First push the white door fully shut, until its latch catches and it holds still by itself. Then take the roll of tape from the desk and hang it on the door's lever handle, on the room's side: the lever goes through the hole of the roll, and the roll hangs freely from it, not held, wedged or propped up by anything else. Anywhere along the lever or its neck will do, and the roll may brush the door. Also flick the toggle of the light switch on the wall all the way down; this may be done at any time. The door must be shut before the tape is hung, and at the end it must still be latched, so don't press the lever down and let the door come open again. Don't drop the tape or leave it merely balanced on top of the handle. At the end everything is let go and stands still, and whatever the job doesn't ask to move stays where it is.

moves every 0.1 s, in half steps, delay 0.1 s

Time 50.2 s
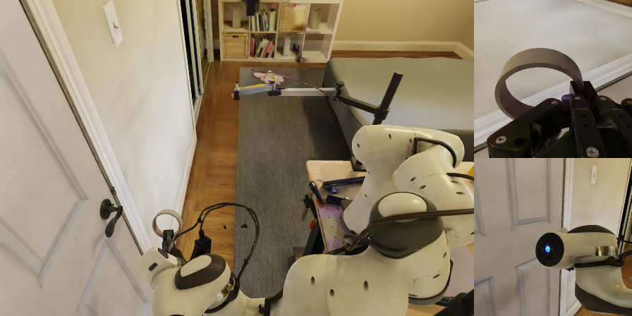C544 R446690361468544584494587452007e576613309

R455532467529472491493
R448536459530468493493
R460536470525476493493
R452538467529472494493e480552510
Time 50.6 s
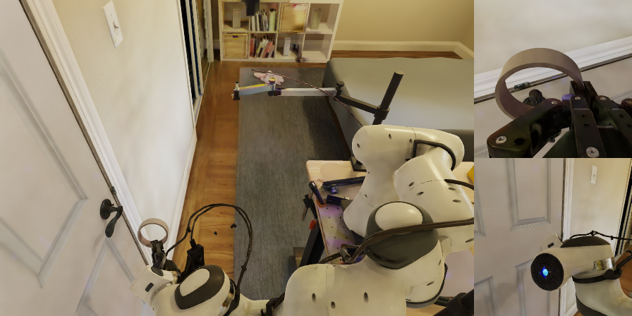C544 R438689354455535582502592462007e576618309

R443534466532468494493e475554514
R451534476526476495493
R440540480524478495493
R429542485524478495493
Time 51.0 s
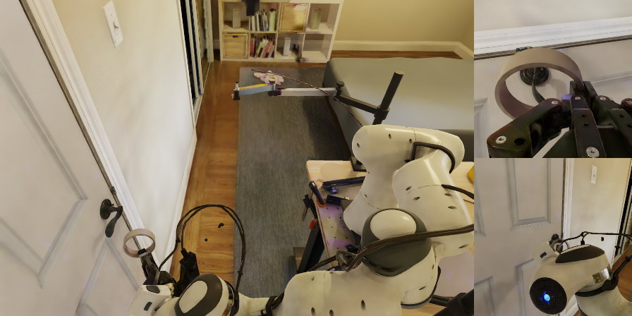C544 R430689347442525578508596475007e574622310

R421540486522476497493e439546535
R422538502520482497493e429536542
R429538515514492498493
R442540522508498496493
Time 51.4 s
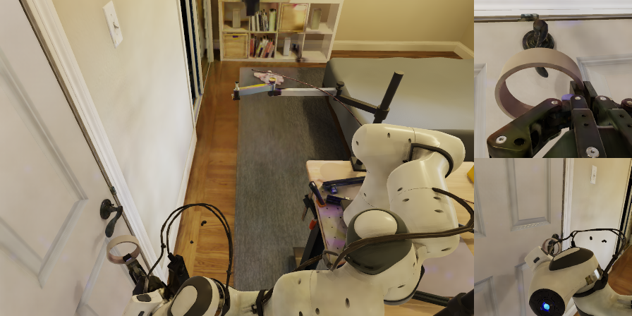C544 R420689344433518572510598485007e569626313

R452542522504500495493
R466544519504502495493e446514540
R475544517505502494493e451510536
R484546515504504495493
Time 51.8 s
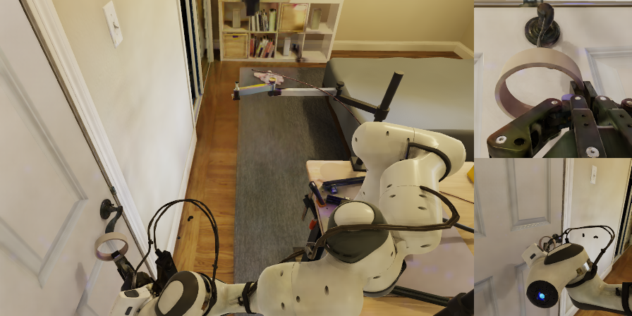C544 R412689346431516571510599487007e562627317

R488540516502506494493
R491536516502508494493
R493534517502508494493e462500531
R497536518502508494493e463498530
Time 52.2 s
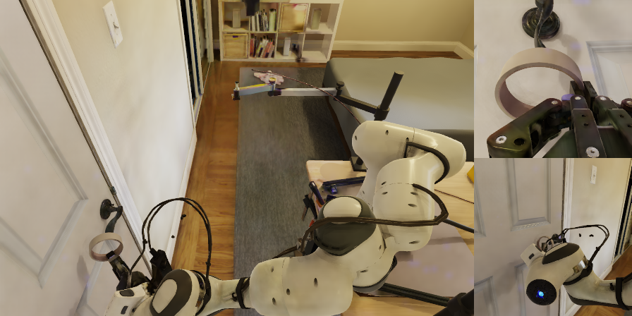C544 R408690346430516569510599487007e558627320

R503538517502510494493
R508534516501510496493
R512532514501510496493
R515534513501510496493
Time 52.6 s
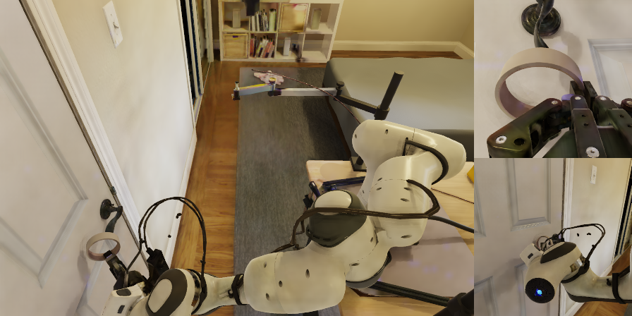C544 R406690347430516569510599488007e555626322

R517536515502510494493
R512530514501508496493
R508518513502506497493
R503506510
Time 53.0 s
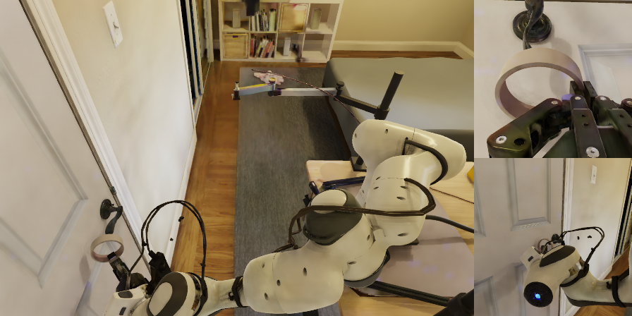C544 R408694348432517571511598487007e555627323

R501500506
hold
hold
hold
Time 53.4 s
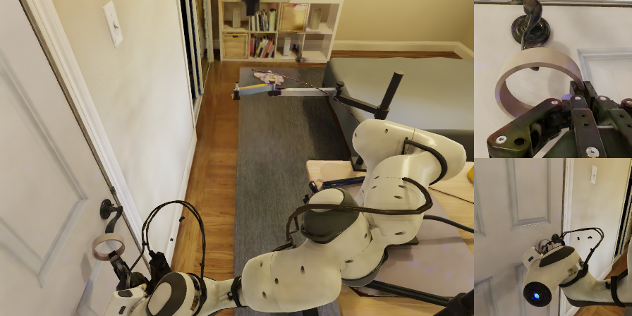C544 R408694349433517572511598487007e554627323

hold
R498500526
R495496554
R493496580
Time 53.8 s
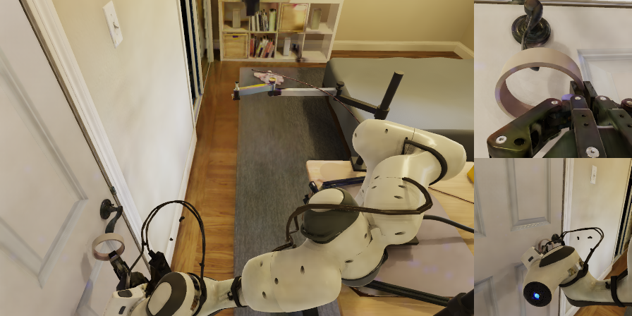C544 R408694350434517573512599488007e554627324

R491494593
R491498593496500502493e486476512
R494502582496502502493e482476514
R499504559493502502493
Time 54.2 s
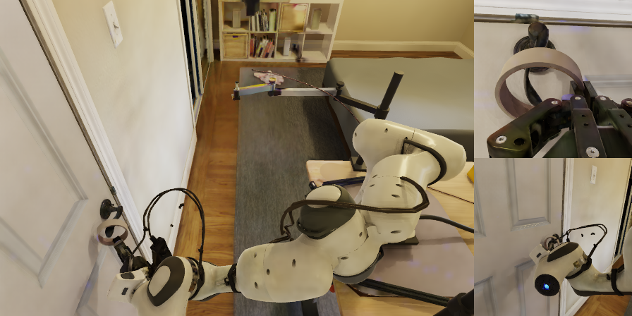C544 R407694363435515575512599491007e552626325

R501514543492504501493
R505518531490504500493
R504520525492504501493
R502518521492504501493
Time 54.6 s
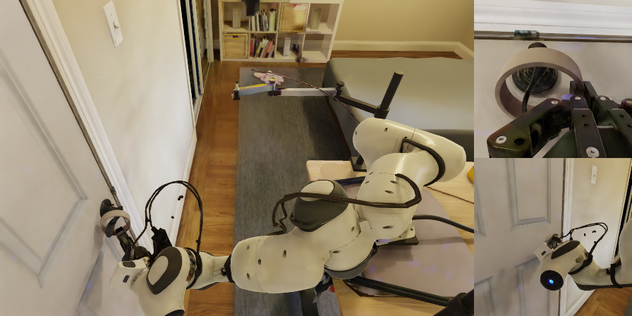C544 R407695370437515576512599491007e549626328

R501516518493502502493e485486514
R501516516493502502493e487486515
R499516514493502502493
R499514514493502502493
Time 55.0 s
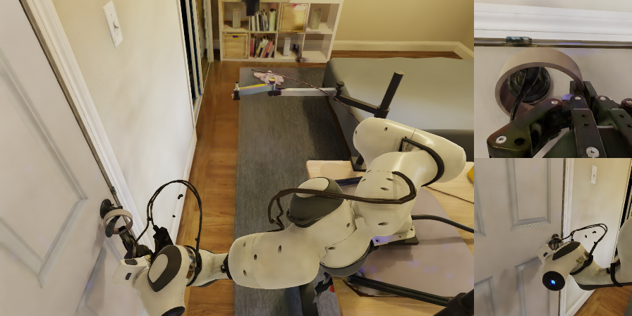C544 R407698373438516577513599490007e548626329

R499512514495502504493
R502510511495500504493
R502506507
R502506504
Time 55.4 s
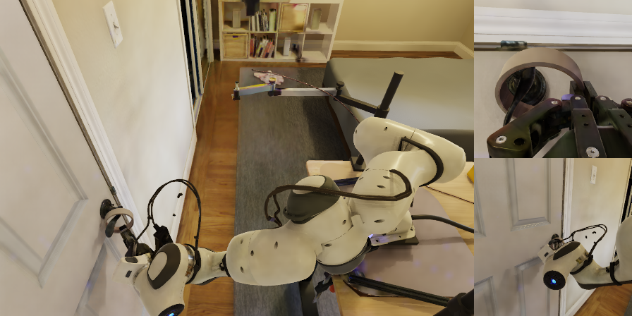C544 R407699375438516577512599489007e547626330

R502506501
R503506502
R503506502
R502504504e495490504
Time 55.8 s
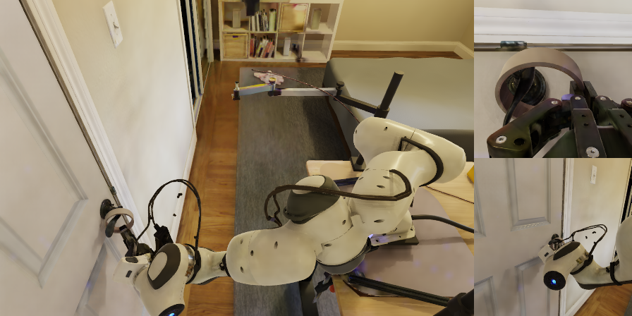C544 R407699375438516577512599488007e547626331

R502504504e495490504
R502502504
hold
hold
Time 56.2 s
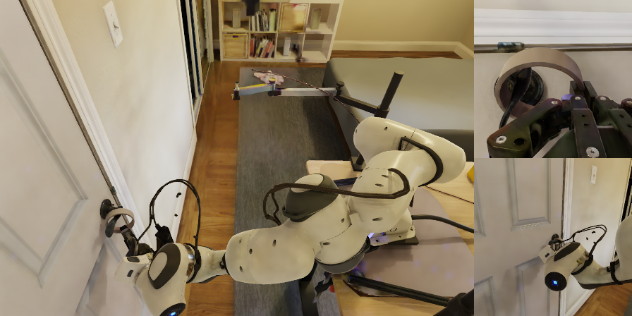C544 R407700375438516576511599488007e546625331

hold
hold
hold
hold
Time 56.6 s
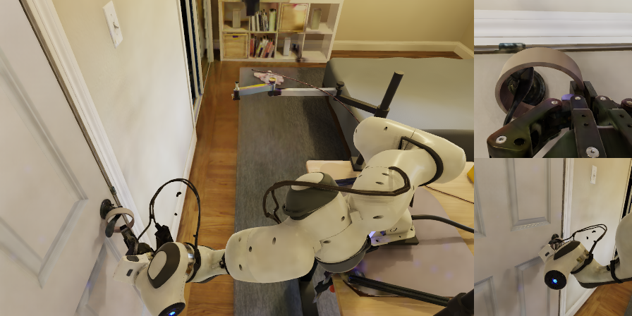C544 R407699375438517576511599487007e546624331

hold
R500502500501500498520
R498500499500500500520
R498500499500500500519
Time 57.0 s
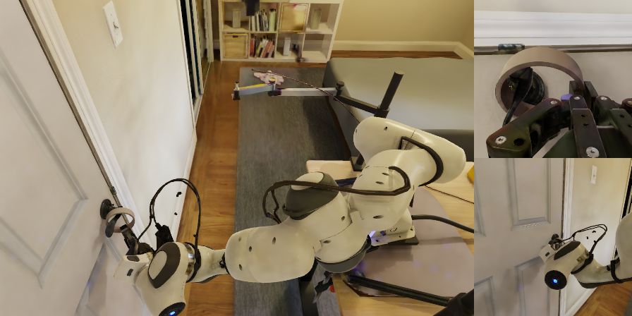C544 R407700375438517577511599487013e546624331

R498500499500500500509
hold
hold
hold
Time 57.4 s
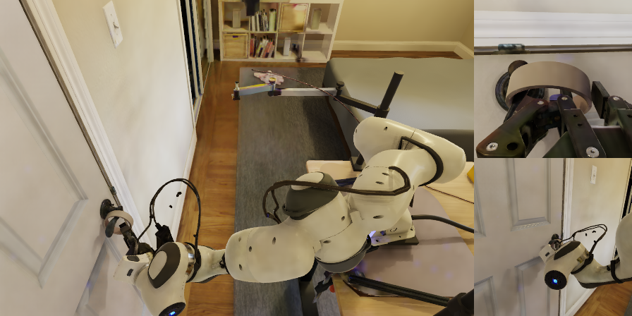C544 R407700375438517577511599487027e546624331

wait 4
R504500481
R513500462
R522498447
R531496438
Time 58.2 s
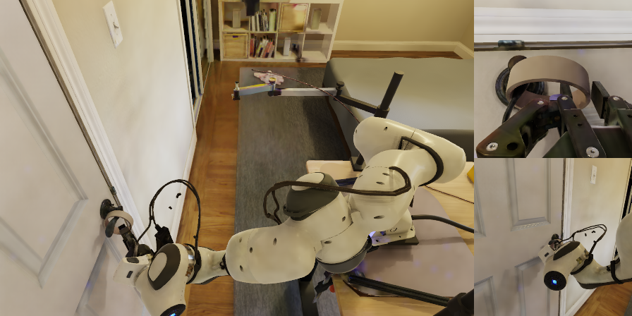C544 R407700372437517576511598486027e547624330

R557472443503504500516
R581450451503506500516
R606428457503508500530e575400436
R622410463503508500520e588380435
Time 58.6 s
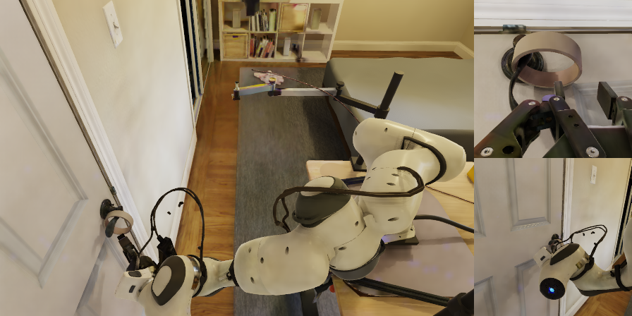C544 R412697362435518574512598487042e552620325

R599428481500508500517
R574454500500508500510
R548478516500508500500
R529492524502508501500
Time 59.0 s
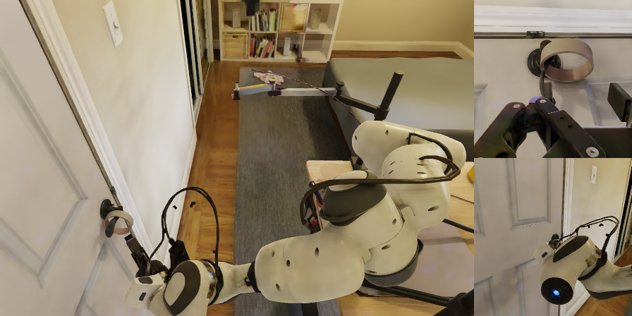C544 R422688355436518575512598487061e560609318

R519498524500506503500
R515496516502504504500
R512494511
R509492504
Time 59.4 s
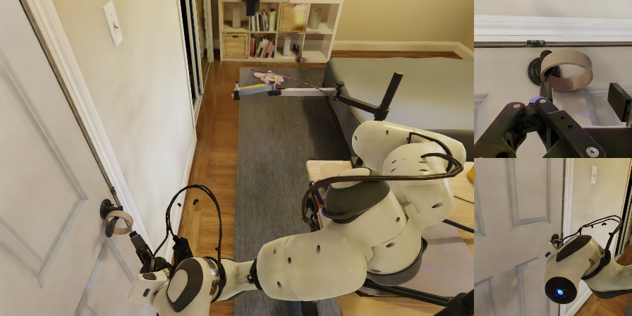C544 R424688358437518576512598487061e561608318

R506492499
R502494497
hold
hold
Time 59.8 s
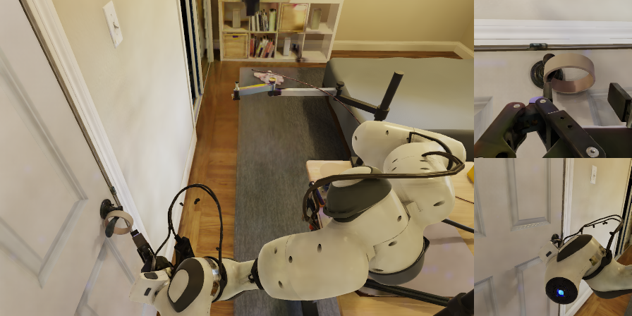C544 R425687358438517577511599487061e562607318

hold
hold
hold
hold
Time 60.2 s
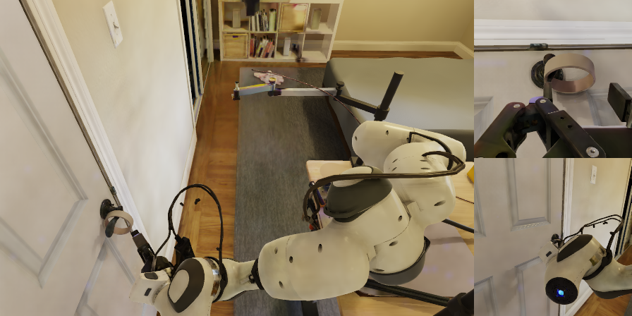C544 R426687358438517577511599487061e562607318

hold
hold
hold
hold
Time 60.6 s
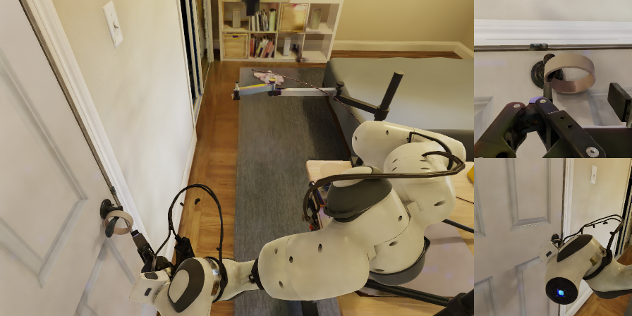C544 R426687358438517577511599487061e562607318

hold
hold
hold
hold
